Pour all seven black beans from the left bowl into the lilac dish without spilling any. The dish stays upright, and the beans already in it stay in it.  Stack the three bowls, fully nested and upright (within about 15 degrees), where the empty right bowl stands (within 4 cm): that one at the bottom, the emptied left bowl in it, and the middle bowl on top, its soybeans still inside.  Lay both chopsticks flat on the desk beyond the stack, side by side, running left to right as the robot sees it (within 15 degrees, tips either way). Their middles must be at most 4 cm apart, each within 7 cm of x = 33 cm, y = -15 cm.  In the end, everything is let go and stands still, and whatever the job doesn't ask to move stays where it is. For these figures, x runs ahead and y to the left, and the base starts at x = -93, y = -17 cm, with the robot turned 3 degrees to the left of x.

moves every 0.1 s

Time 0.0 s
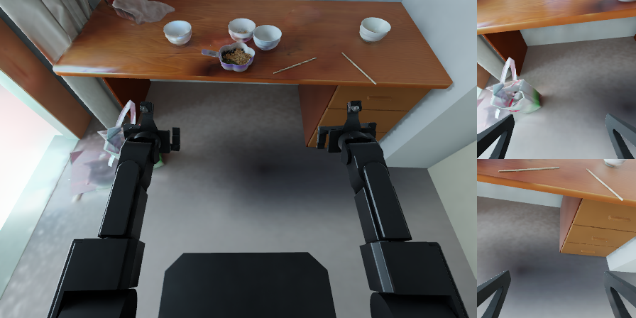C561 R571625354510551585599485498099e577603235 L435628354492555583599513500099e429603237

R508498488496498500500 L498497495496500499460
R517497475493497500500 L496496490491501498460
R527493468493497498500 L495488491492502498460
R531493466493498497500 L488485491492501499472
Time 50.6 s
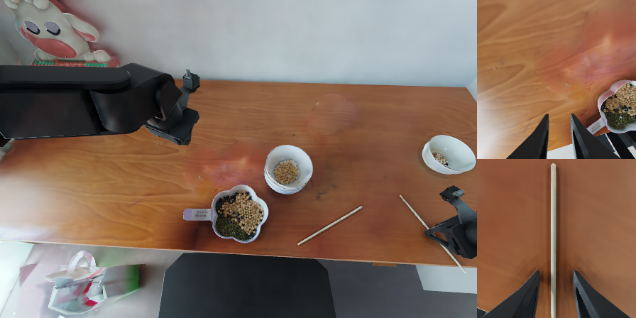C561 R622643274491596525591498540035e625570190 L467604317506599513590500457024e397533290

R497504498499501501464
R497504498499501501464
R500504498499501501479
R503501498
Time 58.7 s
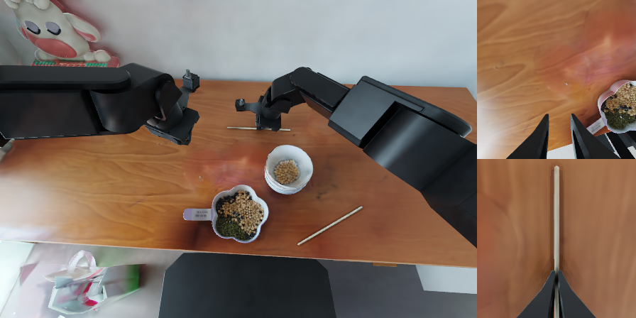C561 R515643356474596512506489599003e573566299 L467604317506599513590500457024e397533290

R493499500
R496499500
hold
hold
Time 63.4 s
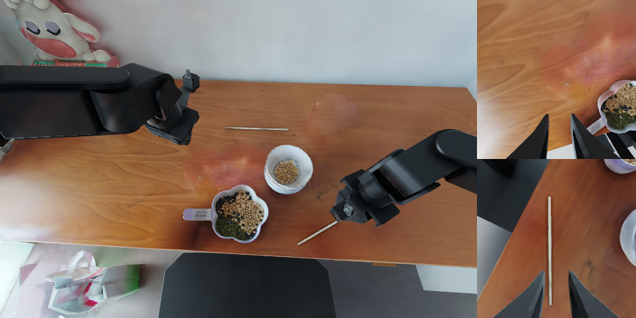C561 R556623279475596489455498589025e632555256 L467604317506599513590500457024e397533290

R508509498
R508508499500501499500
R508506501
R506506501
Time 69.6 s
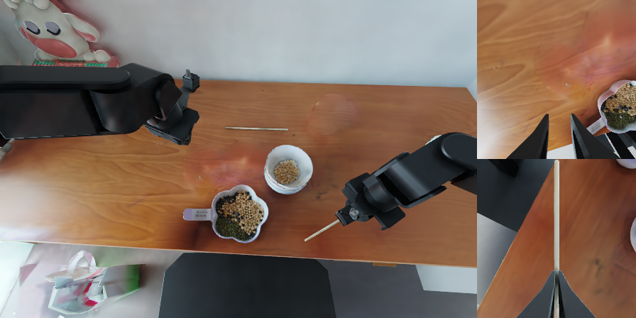C561 R559623278476596488455500589003e633555254 L467604317506599513590500457024e397533290

R502498501
hold
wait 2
R495489510501502500497
R489478519501504500497
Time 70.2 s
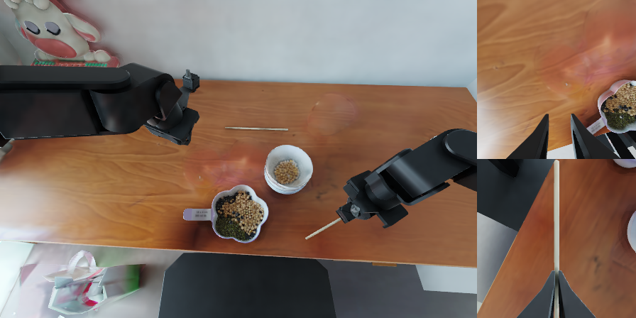C561 R559620280476596488457500590003e633553256 L467604317506599513590500457024e397533290

R481474532503506501497
R476476535503506501497
R472485534502505502497
R474493533501505502497
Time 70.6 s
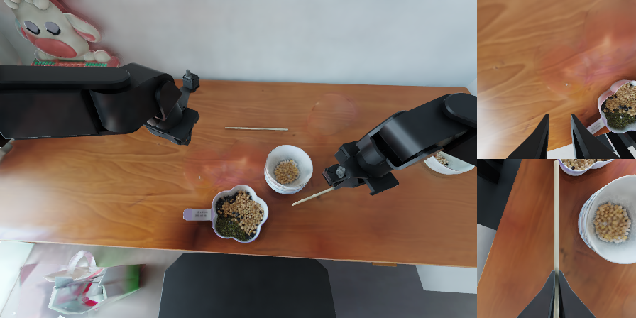C561 R551611293475597495465496594003e630551265 L467604317506599513590500457024e397533290

R479498527500505501497
R479500528501505501497
R477501530500505501497
R478502528500505501497
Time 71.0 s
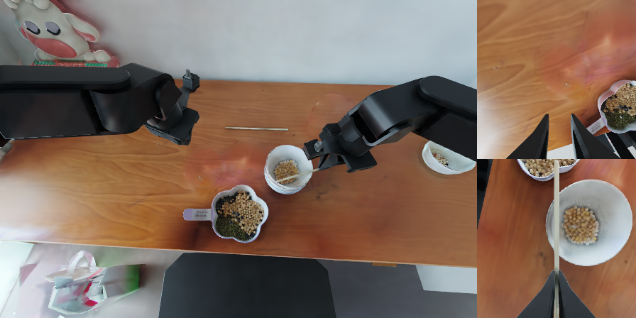C561 R545610304475597498472494596003e623554272 L467604317506599513590500457024e397533290

R477502530501505501497
R477503530501506501497
R478502529500505501497
R477502529500505501497e478500523
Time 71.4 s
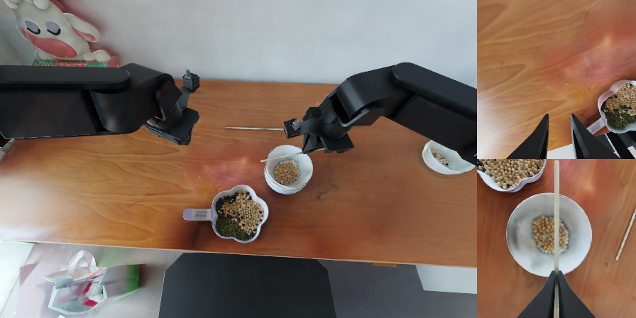C561 R537610315474596502480493598003e616556280 L467604317506599513590500457024e397533290

R478502532501506501497e477498524
R479502529501504500497
R478503528501505500497
R477503531501506500497
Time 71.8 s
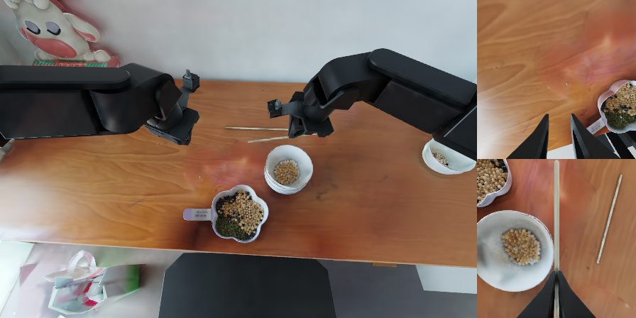C561 R531610325473596505486491599003e610555286 L467604317506599513590500457024e397533290

R478502529500505501497
R478504530501505501497
R479508532501506500497
R480508527500505501497
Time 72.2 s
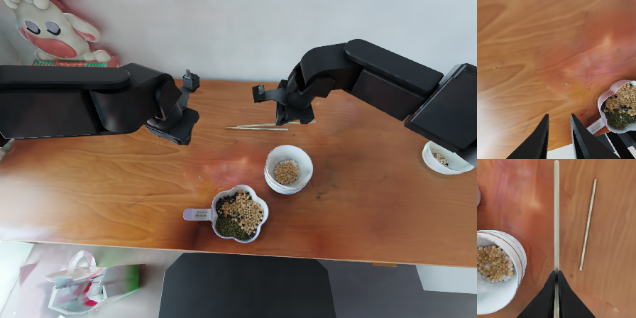C561 R524612337474596509494490599003e600556293 L467604317506599513590500457024e397533290

R480514525501505501497
R483522524501505500497
R485521516499504500497
R487526511499503500497
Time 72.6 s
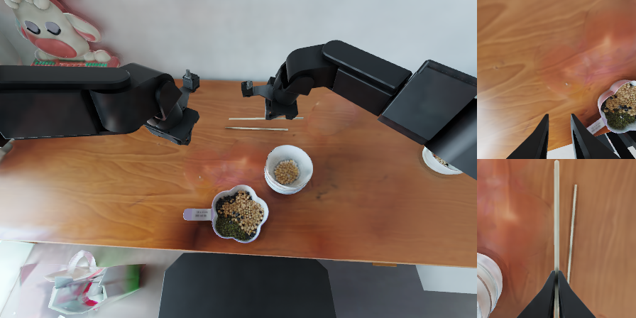C561 R519617345474596512500488599003e592558296 L467604317506599513590500457024e397533290

R489535509499503500497
R491531504498503500497
R491532500497502499497
R492531501
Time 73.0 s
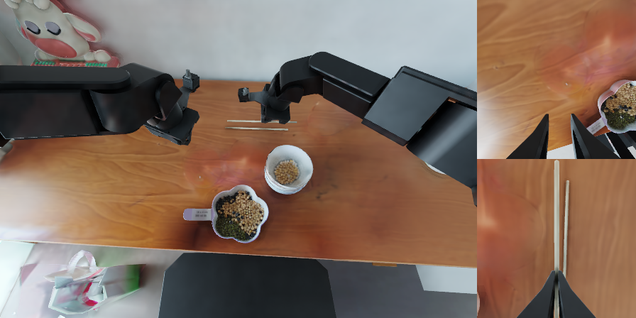C561 R517626350474595514503486599003e587560297 L467604317506599513590500457024e397533290

R492530501
R492523498498501500497
R494520496
R494519495
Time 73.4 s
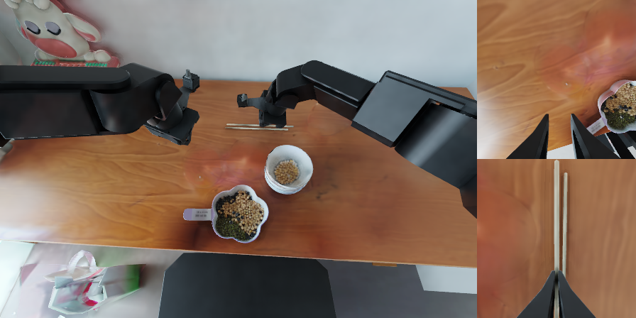C561 R517634352474595514505486599003e583562298 L467604317506599513590500457024e397533290

R493518495
R492516494
R492514495
R493515495
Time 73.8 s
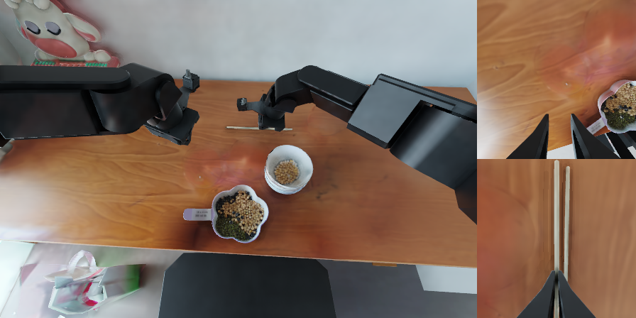C561 R516637352474595514505487599003e581562299 L467604317506599513590500457024e397533290

R493515494
R493514494
R493511494
R493508494
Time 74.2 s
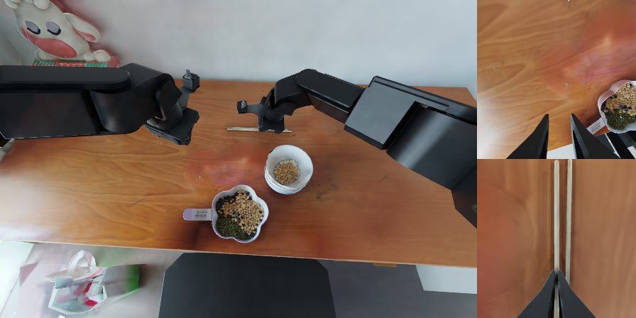C561 R516640352474596514505487599003e580563299 L467604317506599513590500457024e397533290

R492506494
R492506494
R492506494
R492506494
R494505495
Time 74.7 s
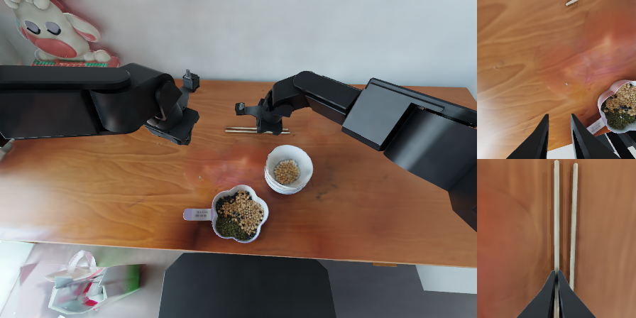C561 R515641351474596513504488599003e579564299 L467604317506599513590500457024e397533290

R498503498
hold
hold
hold
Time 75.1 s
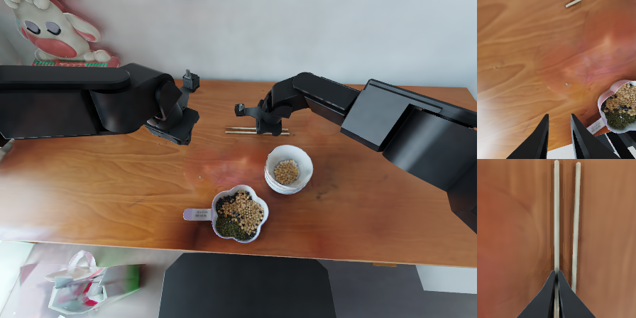C561 R515641351474596513504488599003e578564299 L467604317506599513590500457024e397533290

hold
R499500500500500500519
R499500500500500500519
R499500500500500500514
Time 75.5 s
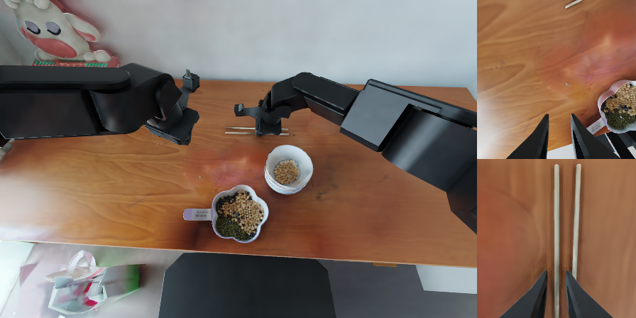C561 R514641351474596513504488599020e578564299 L467604317506599513590500457024e397533290

hold
hold
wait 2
R500487500
R500475500
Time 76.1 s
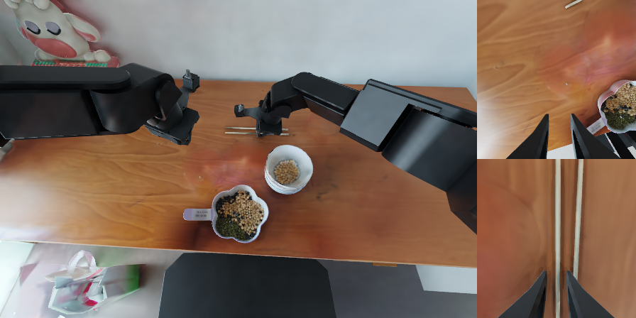C561 R514640350476596512504489599021e579564298 L467604317506599513590500457024e397533290

R499457500
R507448502502501502500
R517443505504501502500
R517442502504500503500
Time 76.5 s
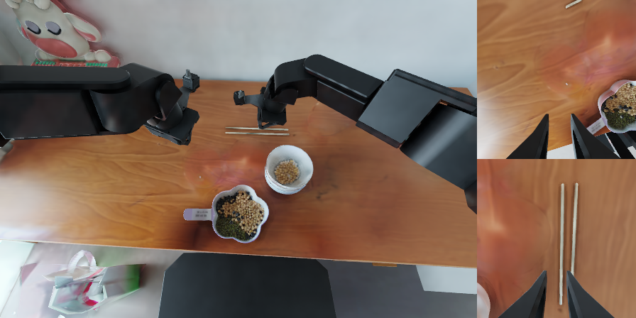C561 R515627347476596511504490599021e585561298 L467604317506599513590500457024e397533290

R516449499503500502500
R514454499503500502500
R509469501502500502500
R506483504
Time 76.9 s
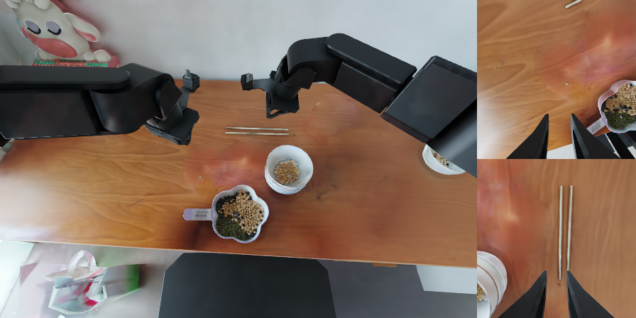C561 R519613346475596512503488599021e593557296 L467604317506599513590500457024e397533290

R504491504
R504492504
R504492504
R504492504
R505493504
